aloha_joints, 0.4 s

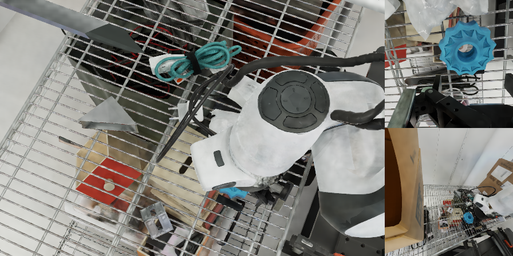R joints -4 27 11 -140 -27 172 -54, 482 100 52, 10 0 -99, -99 5 -10, 89. Camera 446 332 845, 17 -34 -92, -90 -44 0
[-0.067, 0.475, 0.185, -2.449, -0.465, 3.000, -0.944, 1.00]

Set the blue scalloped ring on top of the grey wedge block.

[-0.061, 0.590, 0.165, -2.352, -0.469, 2.979, -0.950, 1.00]
